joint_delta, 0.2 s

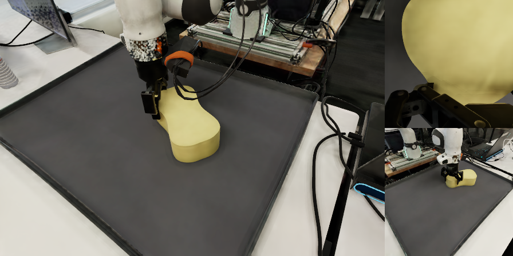R joints -1 27 1 -125 -4 152 67, 560 3 37, 0 0 -100, 89 45 0, 89. Camera 883 367 452, -54 -43 -73, -57 82 -6

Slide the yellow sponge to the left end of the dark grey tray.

R536494505497495495542500
